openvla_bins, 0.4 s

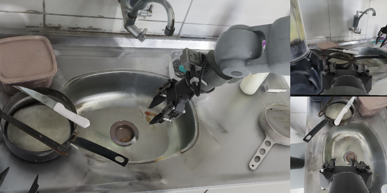R 19 46 902, -56 47 69, -3 -84 55, 48. L -255 163 712, 9 -55 83, 96 26 7, 62. Camera 976, 21 -58 -78

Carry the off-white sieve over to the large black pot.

208 145 153 140 109 84 153 128 128 128 128 128 128 176
